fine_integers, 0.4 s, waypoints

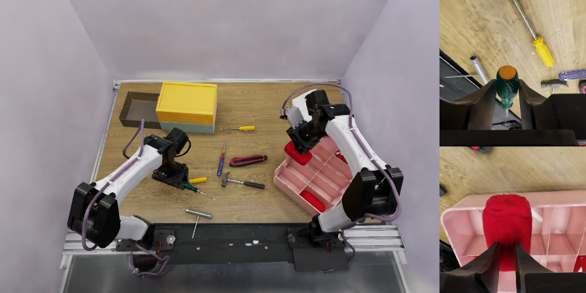R 286 -254 145, 20 25 -95, 68 -74 -5, 15. L 181 176 93, 2 1 -100, 92 -40 1, 26. Camera -165 43 961, 50 -1 -87, -1 -100 0
28614,-25393,14530,-27556,-10632,-4198,1522,18072,17588,9303,26196,17245,283,2599

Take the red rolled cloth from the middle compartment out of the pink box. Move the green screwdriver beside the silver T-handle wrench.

30240,-18472,16730,-28501,-8868,-5538,0,17831,16724,6289,24938,19540,195,0
